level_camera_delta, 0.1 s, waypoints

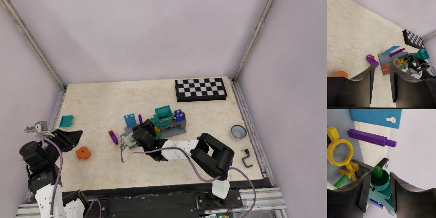R -80 850 484, -31 45 84, -13 -89 43, 41. L -375 731 374, 18 21 96, 81 -58 -2, 32. Camera 983, 0 83 56, 100 0 0

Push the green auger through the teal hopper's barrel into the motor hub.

R498501498499499500501 L500501500500500500499
